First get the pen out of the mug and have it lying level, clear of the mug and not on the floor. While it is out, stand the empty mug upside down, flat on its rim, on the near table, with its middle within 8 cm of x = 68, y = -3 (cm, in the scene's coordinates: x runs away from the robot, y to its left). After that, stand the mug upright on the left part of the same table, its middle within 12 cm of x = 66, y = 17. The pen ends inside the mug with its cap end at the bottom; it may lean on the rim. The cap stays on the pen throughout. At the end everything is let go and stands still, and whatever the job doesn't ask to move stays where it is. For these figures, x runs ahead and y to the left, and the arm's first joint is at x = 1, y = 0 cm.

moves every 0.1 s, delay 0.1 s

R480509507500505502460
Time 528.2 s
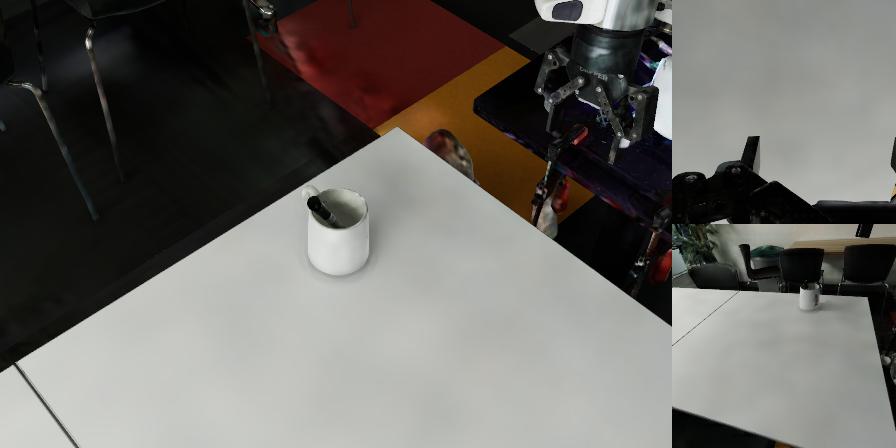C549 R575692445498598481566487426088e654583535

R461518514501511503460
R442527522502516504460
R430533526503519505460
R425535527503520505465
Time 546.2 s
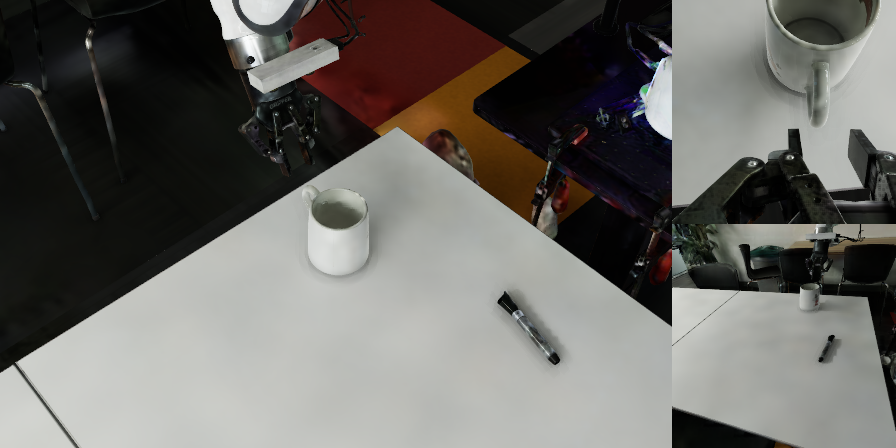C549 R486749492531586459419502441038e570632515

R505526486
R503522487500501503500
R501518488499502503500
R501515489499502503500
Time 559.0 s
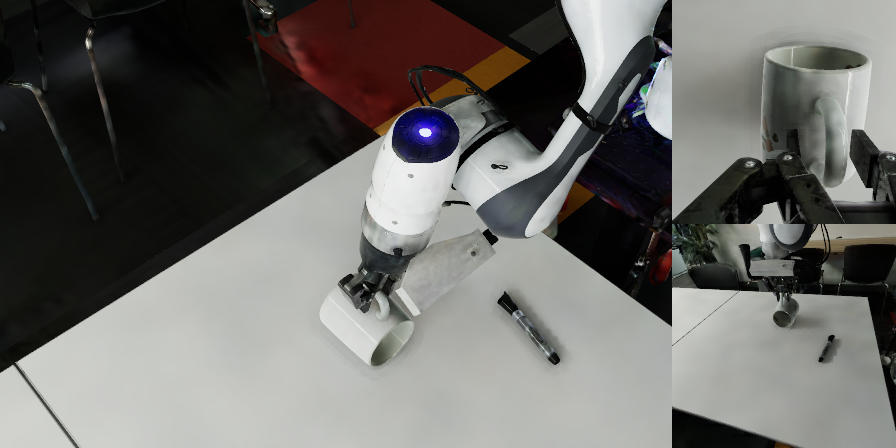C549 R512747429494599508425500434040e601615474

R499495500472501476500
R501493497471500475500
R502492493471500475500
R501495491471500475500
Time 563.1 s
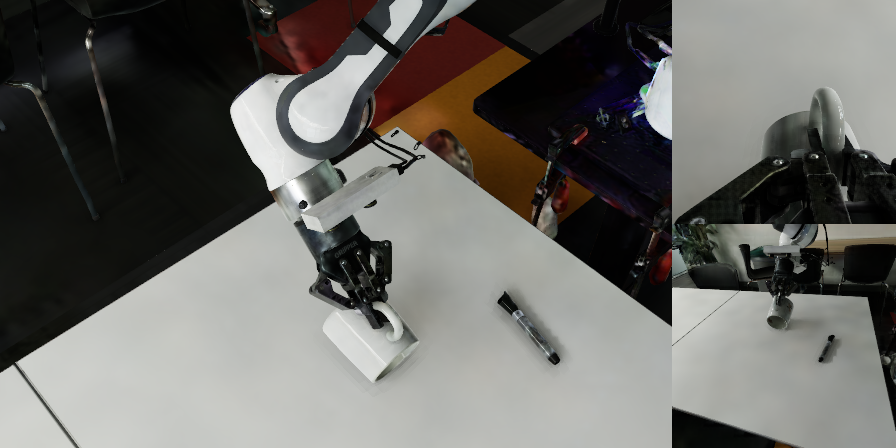C549 R516745417547570446425500434013e575631496

R523496500524499521490
R521498500524500521490
R520500499524500521490
R520502499523500521490
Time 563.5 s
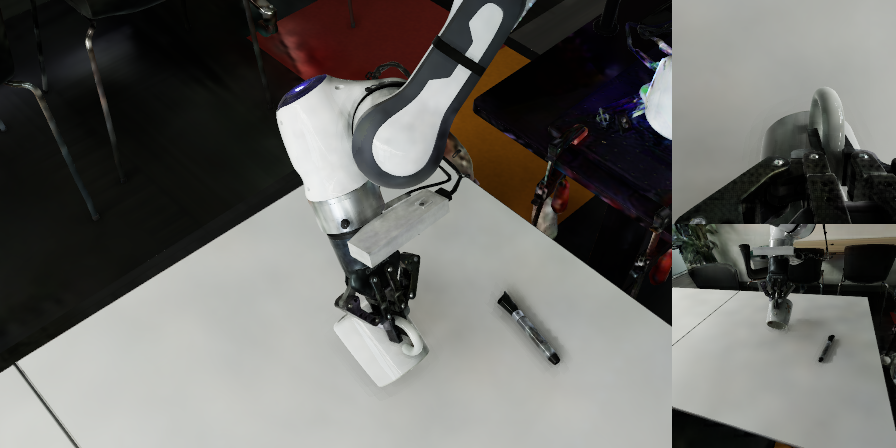C549 R522746412533587463425500434013e585621486

R518505499523500521490
R516507500523500520490
R514509500522499520490
R512511500522499521490
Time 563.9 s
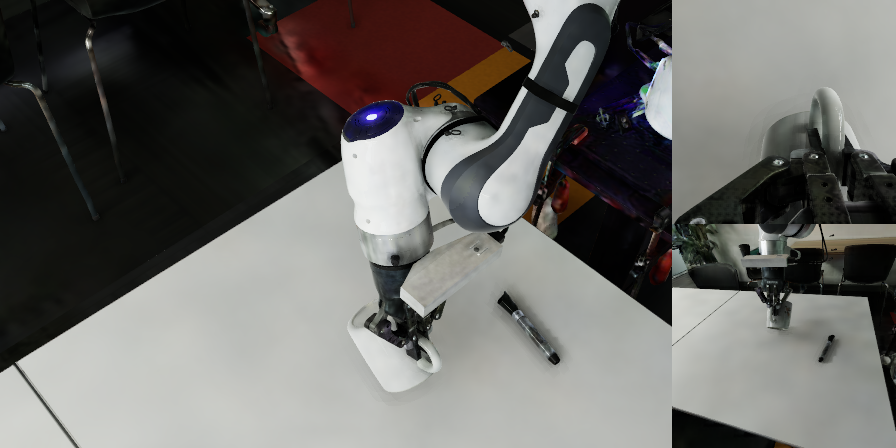C549 R528748407516597484425502434013e596617476

R510513500522499521490
R508514499521499521490
R505515496520499521490
R501515495519499520490
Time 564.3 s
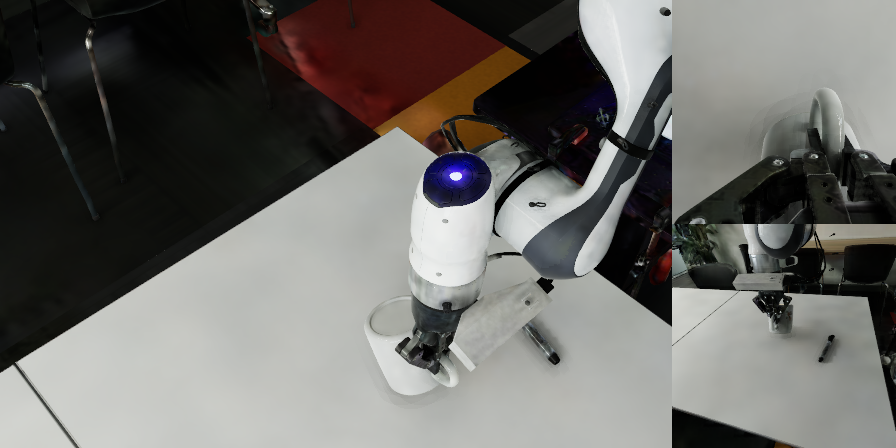C549 R533753406499600506424503435013e606619466

R497511496514498517490
R493509495512498514490
R491507497510498512490
R491506497510498511490
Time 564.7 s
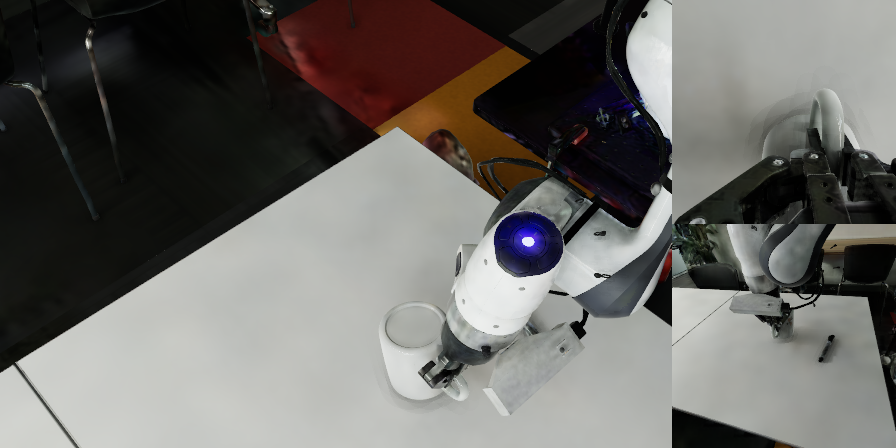C549 R536758404485597519424501435013e614624458

R491503498508498509490
R492502498507498507490
R493502498507498506490
R492501499506498505490
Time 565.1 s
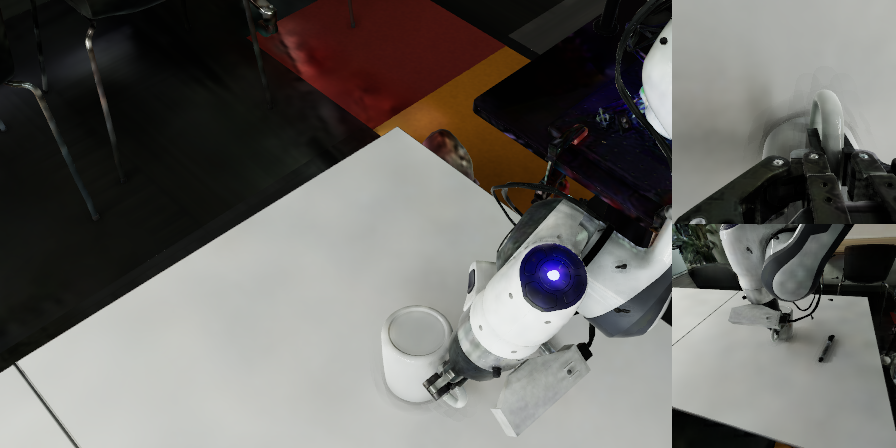C549 R536760403481595524424500436013e617627455

R493501499505497505490
R493501500505497505490
R493500500504497504490
R494498500504497504490
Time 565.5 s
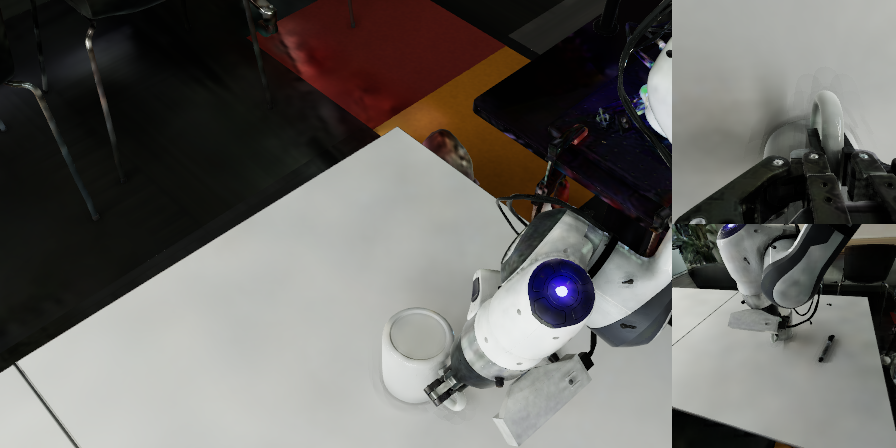C549 R536761403478594526424500435013e618629454

R494498500503498503490
R493498500503498503490
R493498500503498503490
R494498500503498502490
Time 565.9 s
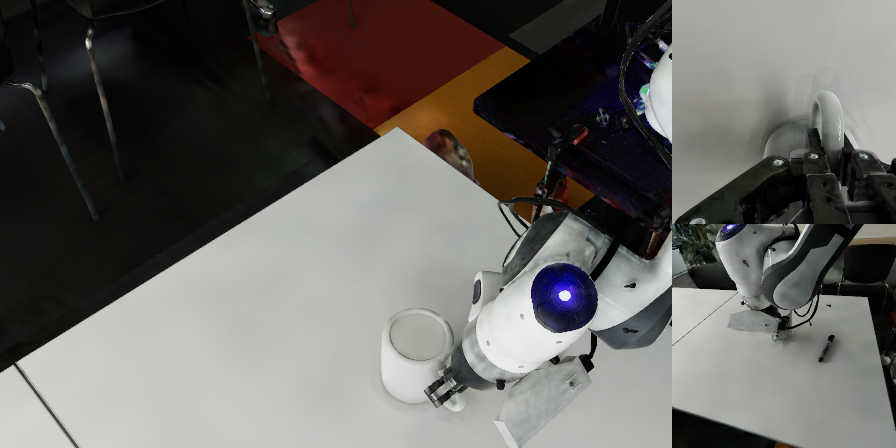C549 R535761403477593527424500435013e618630453

R497498500
R498498500
R499498500
R500498500
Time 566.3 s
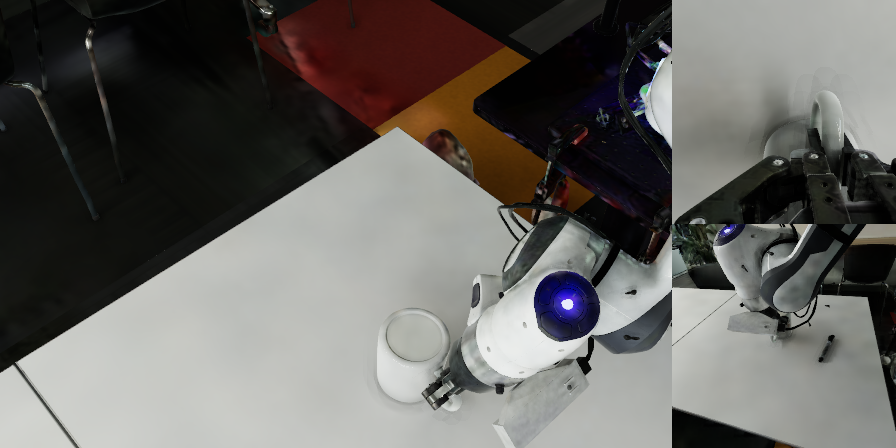C549 R534761403475593529425500434013e619631453

R501498500
R501497500
R501498500
R501498500499500500527
R501498500499500500527
R501498500499500500526
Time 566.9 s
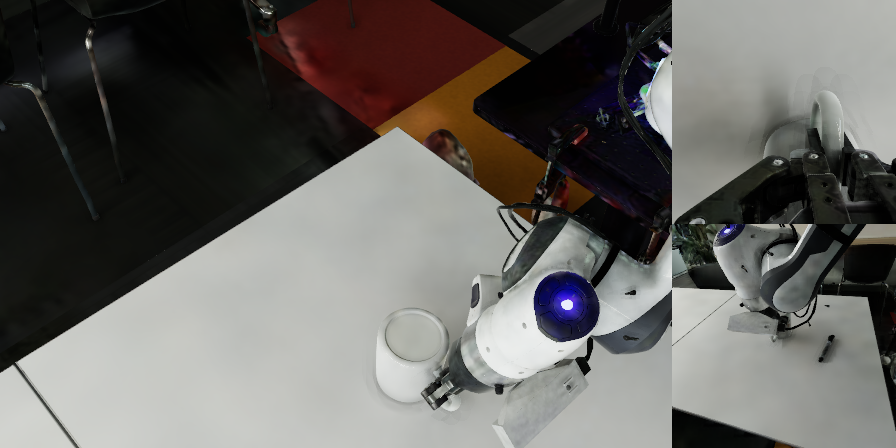C549 R533761403475592529425500434023e619631452

R503499500499500500517
R504499500499500499507
R504500500
R503500501
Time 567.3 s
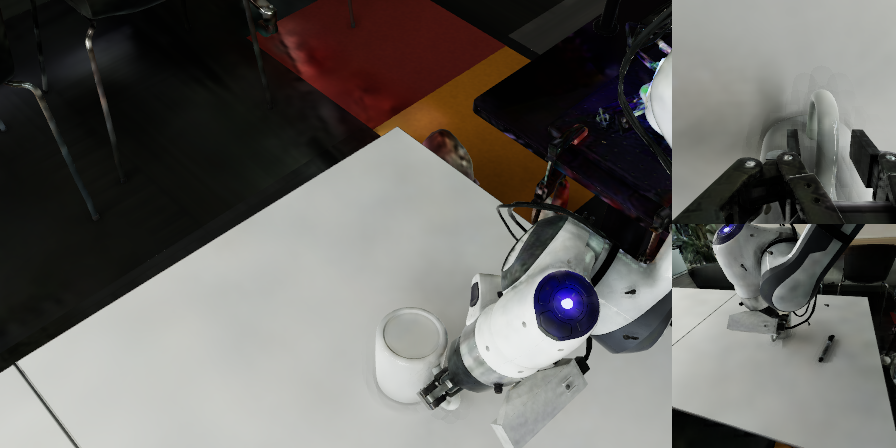C549 R533761403475592529425500434040e619631453

R503501501
R503501501
R503501501
R503501500
R502501499
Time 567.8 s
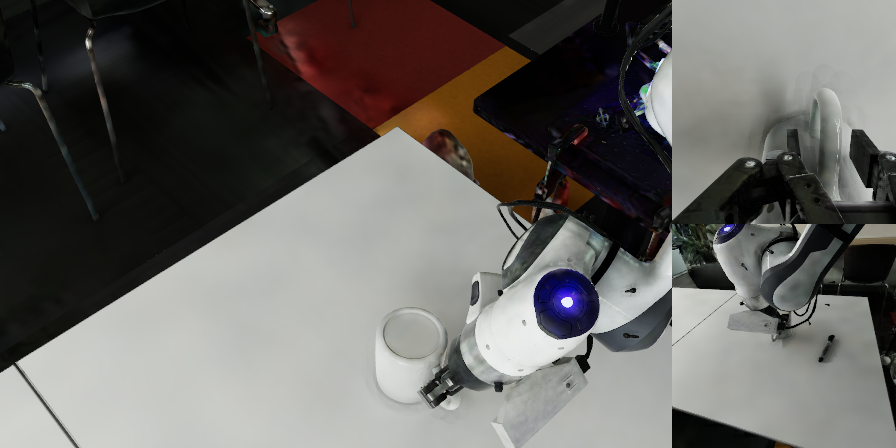C549 R534761404475593529425500434040e619630453

R502503498504500504500
R501505497509500509500
R501507497514500513500
R499509497518500516500
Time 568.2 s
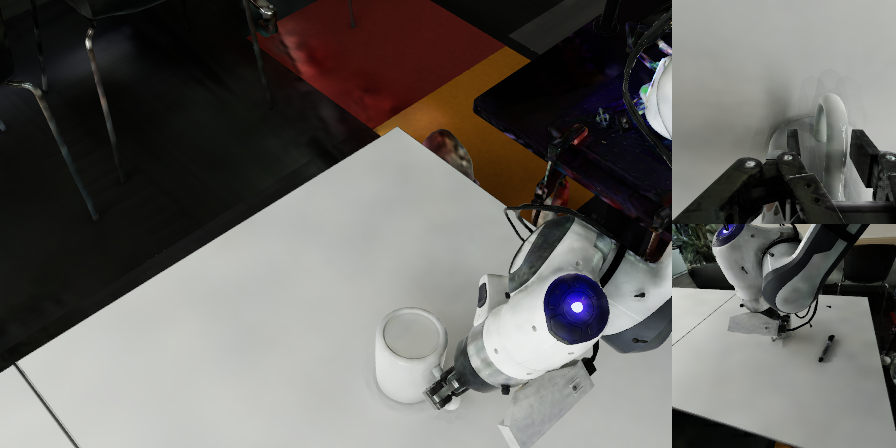C549 R536761404472590533425501434040e621632451

R494511494520499518500
R490511493521499520500
R488511492521499520500
R488511491521499521500
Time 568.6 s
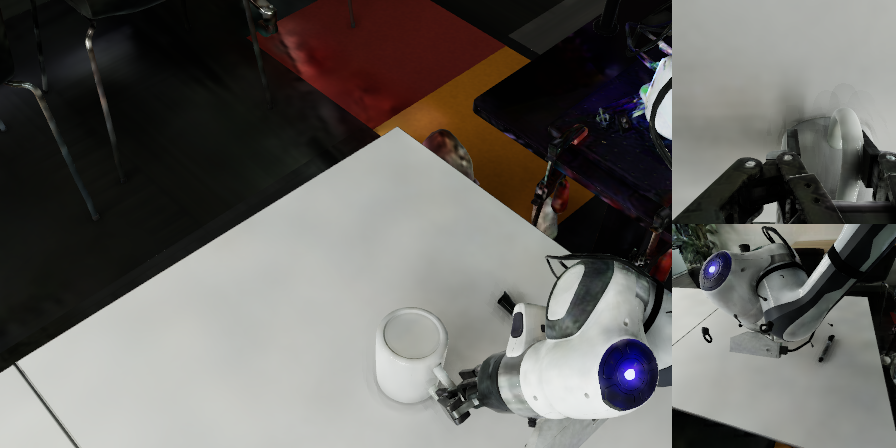C549 R538763404460578549424502435040e628641446

R488511489520498520500
R489510488519498519500
R490509488516498517500
R491508488513497514500
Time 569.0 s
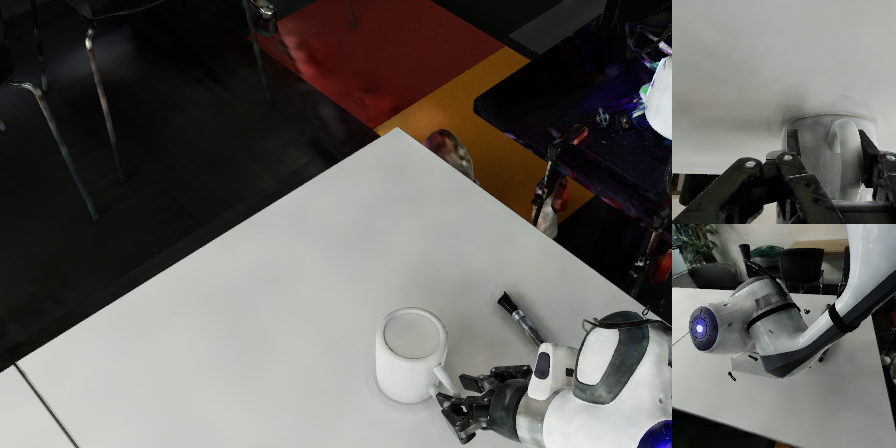C549 R538765404450561561424502436040e631655443

R491506489509497511500
R492504490506497507500
R494502492504498505500
R495500493503498504500
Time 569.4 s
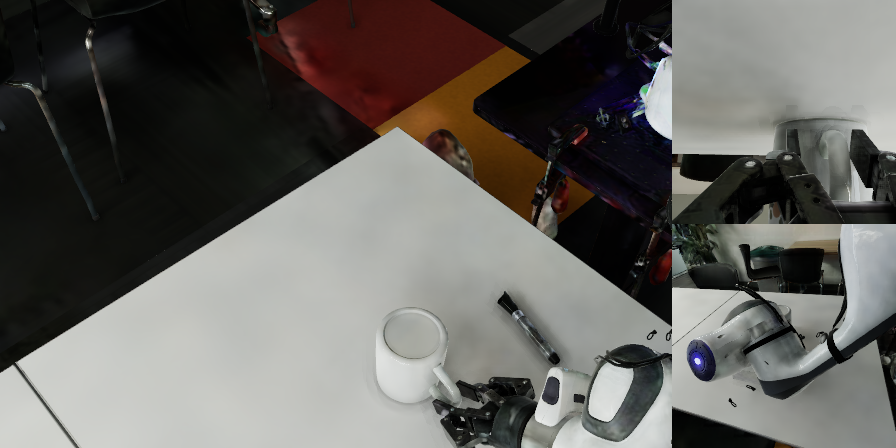C549 R537766403446555564424501435040e631664442

R496501494502499503500
R497502495502499503500
R498503495502498502500
R499503495
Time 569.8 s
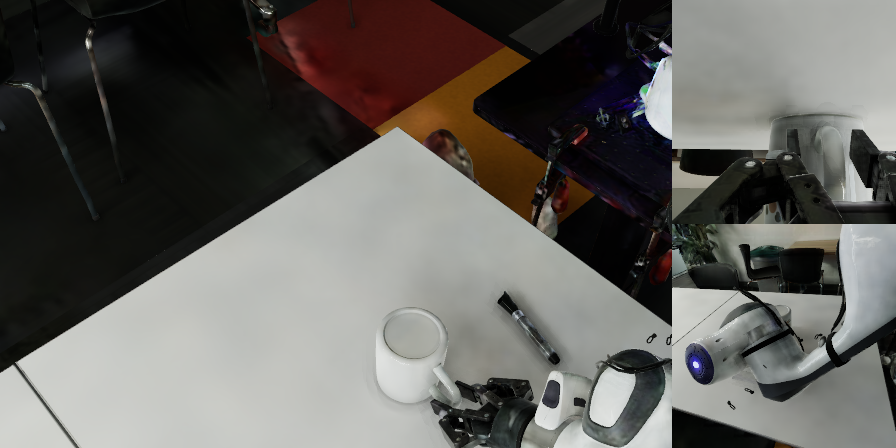C549 R536766402445552565424501435040e631666442

R499501495
R499499497
R500497498
R500498500
